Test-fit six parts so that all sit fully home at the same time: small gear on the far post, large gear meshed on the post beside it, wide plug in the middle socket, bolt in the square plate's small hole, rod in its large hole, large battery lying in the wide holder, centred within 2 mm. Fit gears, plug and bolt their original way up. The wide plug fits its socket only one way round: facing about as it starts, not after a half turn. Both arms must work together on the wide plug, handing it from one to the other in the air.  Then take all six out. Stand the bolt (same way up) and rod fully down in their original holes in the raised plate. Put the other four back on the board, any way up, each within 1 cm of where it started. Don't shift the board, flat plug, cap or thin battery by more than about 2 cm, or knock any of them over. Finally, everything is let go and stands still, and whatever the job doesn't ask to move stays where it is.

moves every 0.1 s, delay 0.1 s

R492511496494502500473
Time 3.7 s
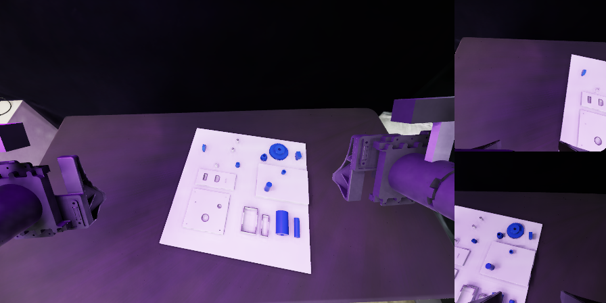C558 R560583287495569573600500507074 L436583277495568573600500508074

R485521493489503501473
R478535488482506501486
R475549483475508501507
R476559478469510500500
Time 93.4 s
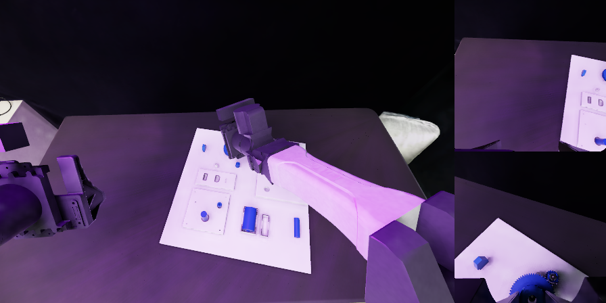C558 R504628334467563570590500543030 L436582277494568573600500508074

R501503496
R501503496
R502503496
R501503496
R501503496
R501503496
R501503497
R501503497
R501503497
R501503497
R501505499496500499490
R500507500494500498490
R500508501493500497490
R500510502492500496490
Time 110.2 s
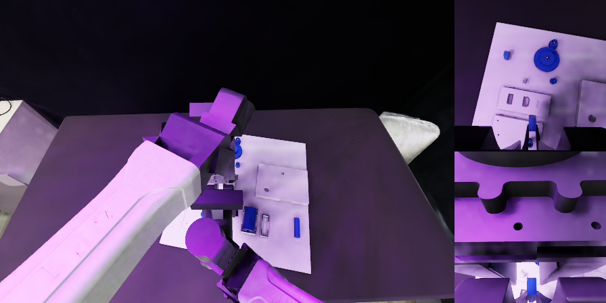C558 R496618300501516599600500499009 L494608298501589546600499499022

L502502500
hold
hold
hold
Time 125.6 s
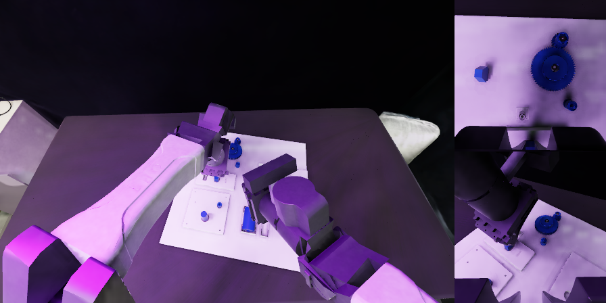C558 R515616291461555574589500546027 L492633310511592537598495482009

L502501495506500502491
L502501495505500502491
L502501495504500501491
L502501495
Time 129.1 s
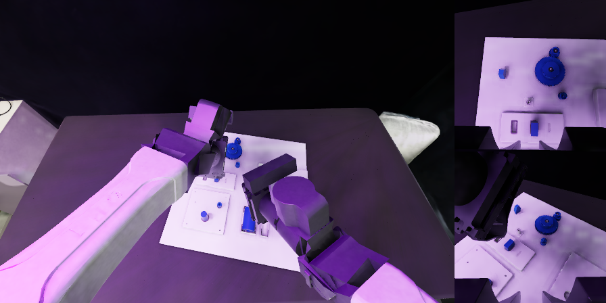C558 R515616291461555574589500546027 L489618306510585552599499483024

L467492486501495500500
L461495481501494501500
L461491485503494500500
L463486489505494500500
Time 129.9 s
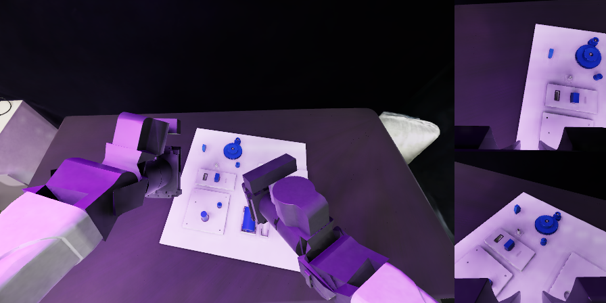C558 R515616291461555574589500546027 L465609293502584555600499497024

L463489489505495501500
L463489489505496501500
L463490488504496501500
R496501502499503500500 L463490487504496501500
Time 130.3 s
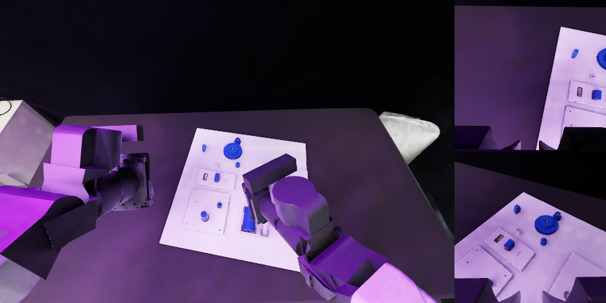C558 R515616291461555574589500546027 L452605287497581559600500506024

R491503503497506500500 L464490487503497501500
R488504505495509500500 L465491486503497501500
R487510505492512498500 L465493485502497500500
R489517502489515497500 L465495482501497500500
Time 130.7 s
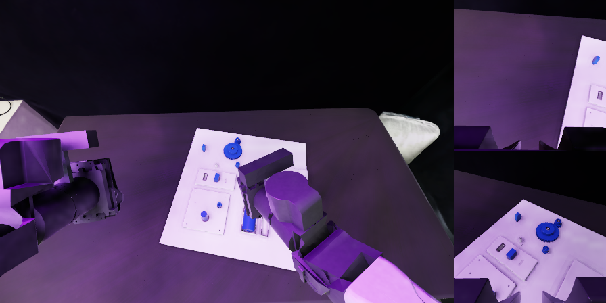C558 R511613294462553576590502543027 L439600282491577563599500514024

R492522501487517496500 L465495482500498500500
R494525499487519495500 L466495480500498500500
R495525499487519494500 L467496479499499500500
R496524499487519494500 L467498477498499500500
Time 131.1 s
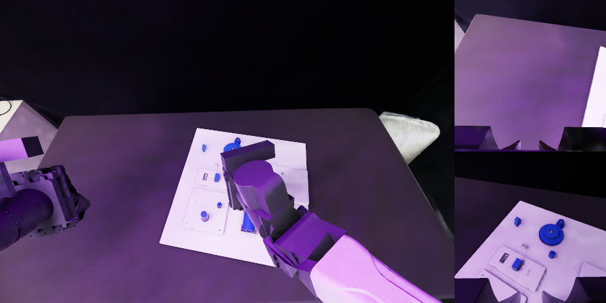C558 R504614297471557577595505531027 L425595277485573566598500522024

R494524500486521494500 L481503484496501499500
R492525500484524494500 L494507490495503499500
R491526499484524494500 L504510495494504498500
R494527495485522493500 L506510496495504498500
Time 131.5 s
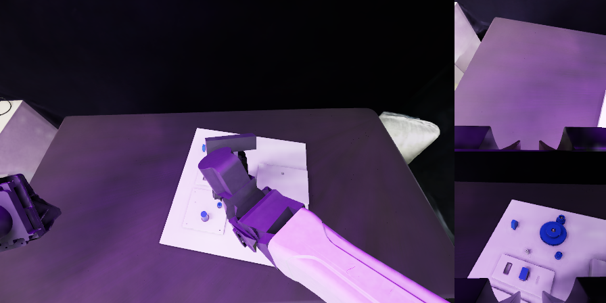C558 R497616301484564575599508514027 L417593273482572567597501526024

R501527492486520493500 L505510497495503498500
R508525489488515492500 L505509497495503498500
R509523489489513492500 L504509498496502498500
R508521490490511492500 L503508499497502499500
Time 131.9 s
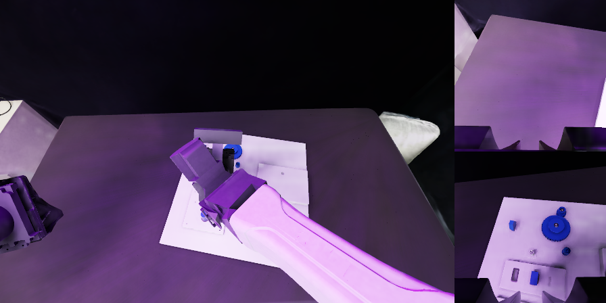C558 R492619303496571571600508498027 L418593272483573566597500524024

R504519492491510493500 L501506500
R503519492492509493500 L501505501
R503519491492509493500 L501505501
R503519491492509493500 L500503500
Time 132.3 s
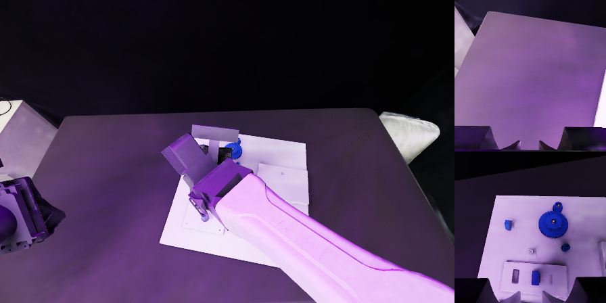C558 R491620304502574567599507489027 L418594272485575565597500523024

R505519491493507493500
R507518490494505493500
R509517489494504493500
R509516490495503494500
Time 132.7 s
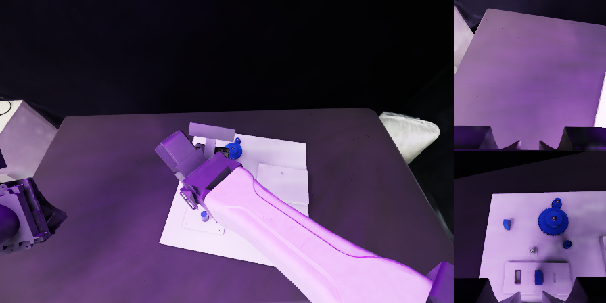C558 R490621304506576565599506484027 L418595272485575564597500523024

R507514491496502494500
R507514492496502494500
R506513493497501495500 L500498501
R505509495498501496500 L500498501
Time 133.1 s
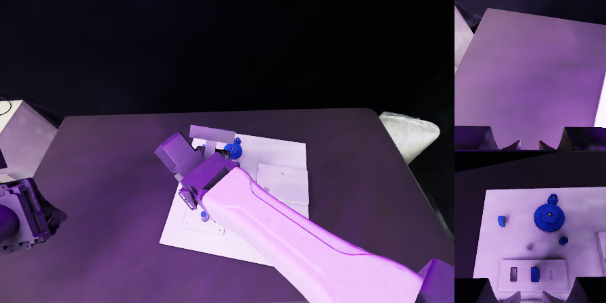C558 R491623303509577563598503482027 L418595272485575564597500523024

R503503498 L500498501
R502501499 L500498501
L500498501
hold
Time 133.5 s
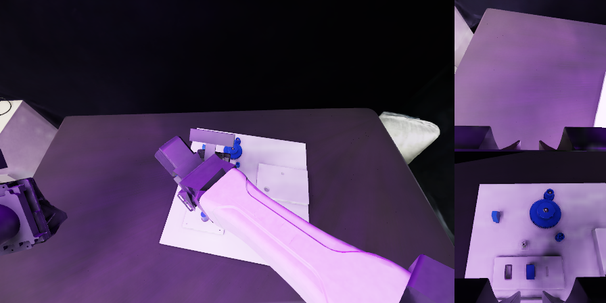C558 R492624302512578562598500482027 L418595272485575564597500522024

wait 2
R501505508
R502509514501500501500
R502512519
R500511521502500502500
R501507523503500503500
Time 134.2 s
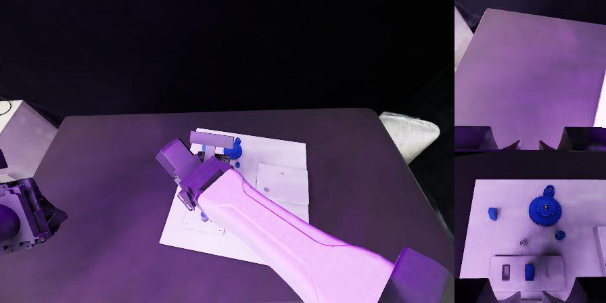C558 R492628302513578561598498481027 L418595272485575564597500522024

R499502523504499504500
R497499521504498505500
R496501517503498504500
R496505514502498503500
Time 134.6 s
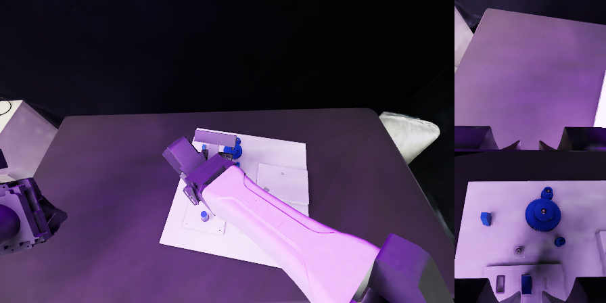C558 R494630305514578561598498480027 L418595272485575564597500522024

R497508511
R497507510
R497503510501498502500
R498502509
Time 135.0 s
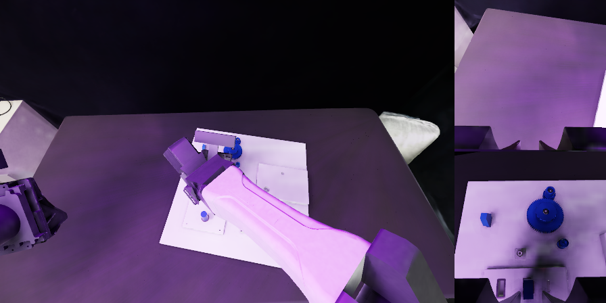C558 R493632306514578561598498480027 L418595272485575564597500522024

R498502509
R498500509
R498499509501498502500
R497498509501499503500
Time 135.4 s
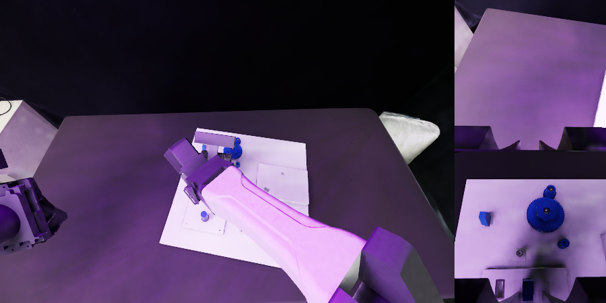C558 R493633306514578561598497481027 L418595272485575564597500522024

R497498507501499503500
R496498504
R496497502
R497498500
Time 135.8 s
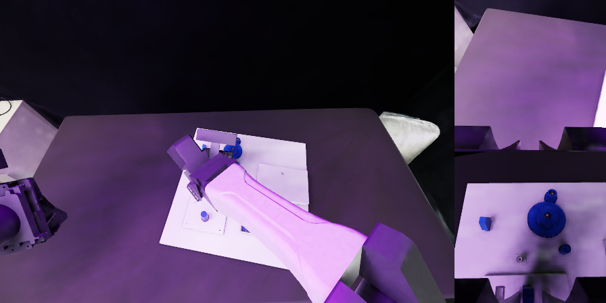C558 R493633308512578562598499481027 L418595272485575564597500522024

R498498500
R499498500
hold
hold
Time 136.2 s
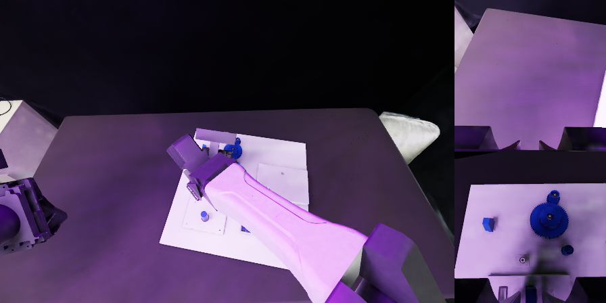C558 R493632309511578562598500482027 L418595272485575564597500522024

hold
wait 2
R500500499500500500473
R500500499500500500473
R500501499500500500486
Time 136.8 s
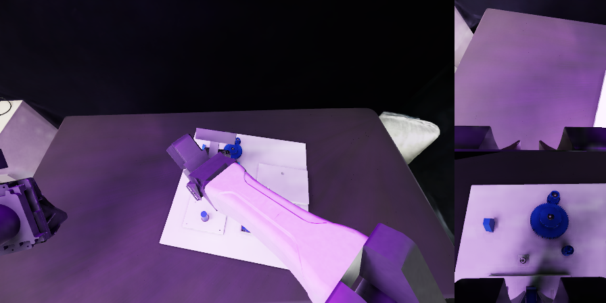C558 R493632309511578562598500482012 L418595272485575564597500522024

R501501499500500500491
R500500499500500500491
R500501499500500500491
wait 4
R499491500502500501491
R498481502503500503491
R498472503505500504491
R498463504506501505491
R498464503506500505491
R498467503505500505491
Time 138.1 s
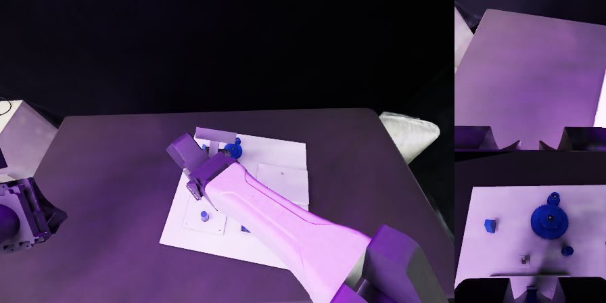C558 R493631309511577563598501482010 L418595272485575564597500522024

R498473503505500504491
R498478502504501503491
R498481501503501503491
R499481502503501503491
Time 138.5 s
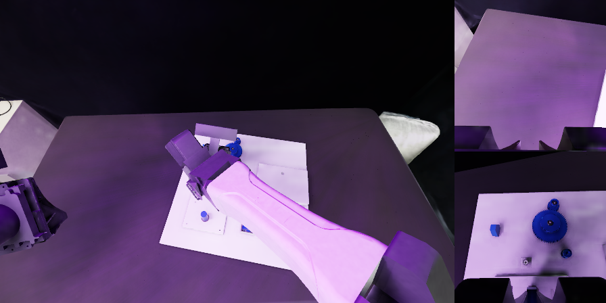C558 R492628309509576564598503482010 L418595272485575564597500522024

R500482502503501502491
R500486501
R500492500
hold
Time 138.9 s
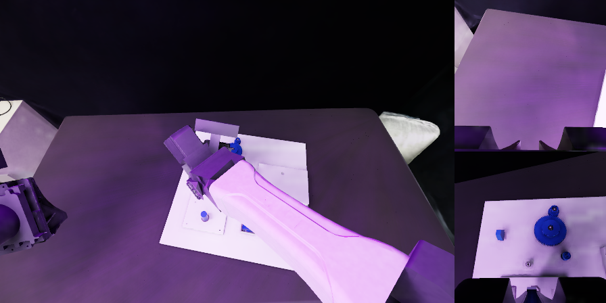C558 R492623310507574566598506482010 L418595272485575564597500522024

R501502500
R502502500
R502502500
R502502500
R501502500
R501502500
R502502499
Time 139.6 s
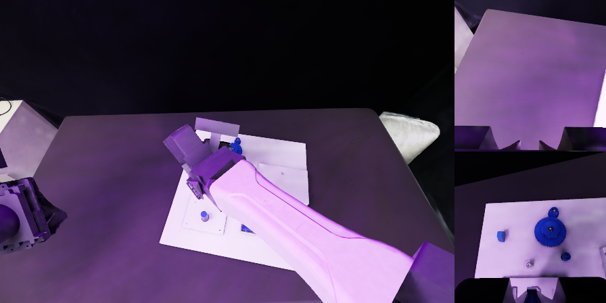C558 R492622310507574567598507482010 L418595272485575564597500522024

R502504499
R502505498
R501504499
R501504499
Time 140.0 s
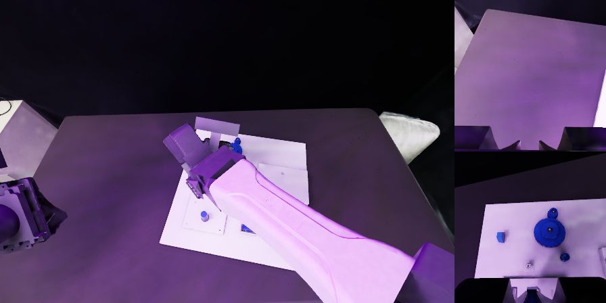C558 R492622310508574567598506481010 L418595272485575564597500522024

R513492505501499501491
R525481510504498502491
R537481512504497501491
R544481516504495501491
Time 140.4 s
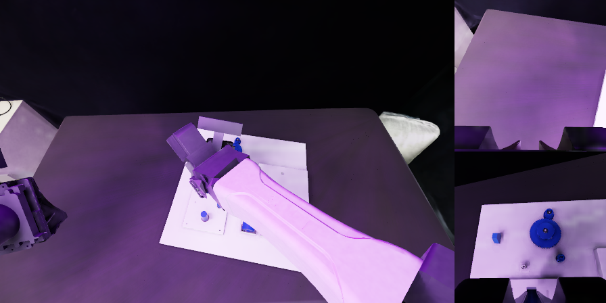C558 R496621310509574566598505481010 L418595272485575564597500522024

R541484519505493502491
R525491514504492502491
R523496511503490502491
R524496512503489502491
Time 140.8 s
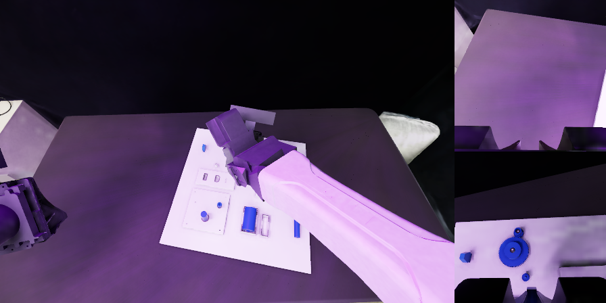C558 R511618315511573568598504480010 L418595272485575564597500522024

R530495512503489501491
R526492513503491502491
R526491514504491502491
R526492513504489502491
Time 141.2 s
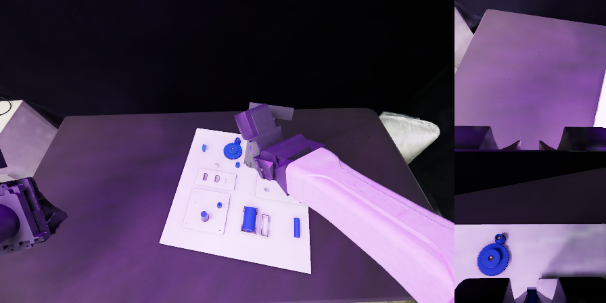C558 R522618318509574567599502484010 L418595272485575564597500522024

R531494513504489501491
R525494511504490501491
R526493512504490501491
R527493512504489501491
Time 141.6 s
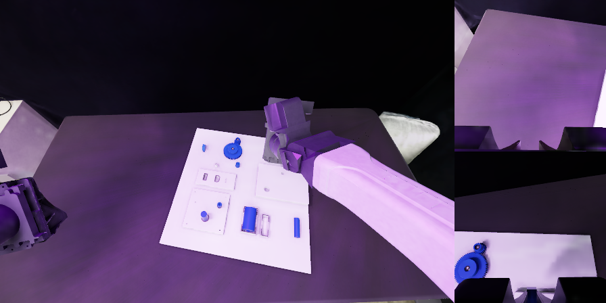C558 R534618321508574567599502487010 L418595272485575564597500522024

R531493513504489500491
R527493511505491500491
R527494511505490500491
R527495511504489500491
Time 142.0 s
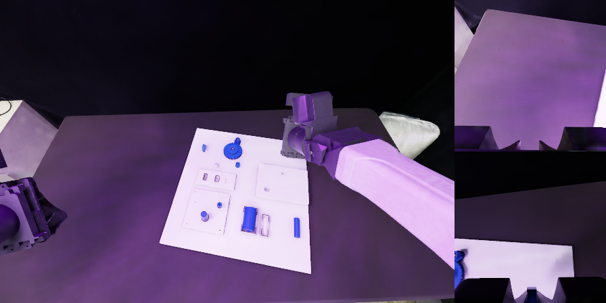C558 R545618325506574567600501490010 L418595272485575564597500522024

R526495511504489500491
R525501510503491500491
R520508510502491500491
R508516507500491500491
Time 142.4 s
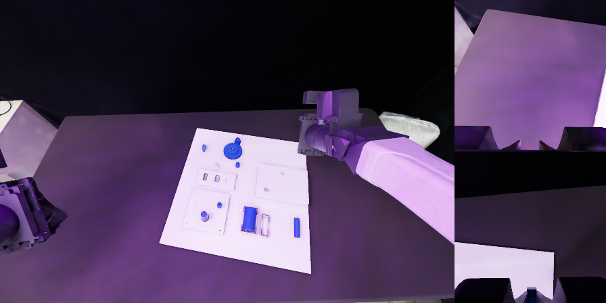C558 R555618326504574567600500494010 L418595272485575564597500522024

R502524505498492500491
R498525504497493500491
R498527503497494501491
R498524503498495501491
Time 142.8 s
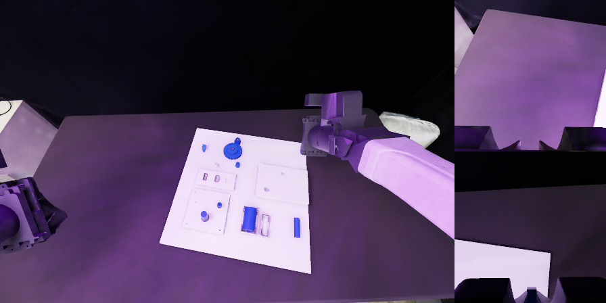C558 R557622327503576565600499497010 L418595272485575564597500522024

R499521503499496501491
R499519504499496501491
R500520504499496501491
R500520504500496501491
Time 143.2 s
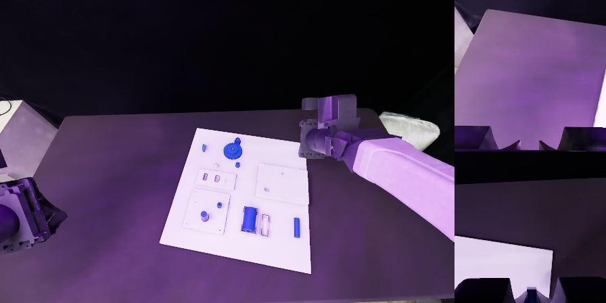C558 R557625326502577563600499498010 L418595272485575564597500522024

R500518504500496501491
R499517504501496501491
R499519503501496501491
R500520503500496501491
